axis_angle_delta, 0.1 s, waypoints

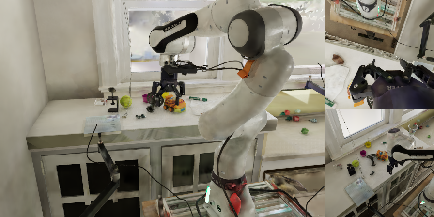R 306 146 105, -16 8 -98, -22 97 11, 88. Camera -773 439 523, 91 -23 -36, -24 -97 0

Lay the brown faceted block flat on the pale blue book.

position: 0.4 -1.2 0.0; gripper: 4.8
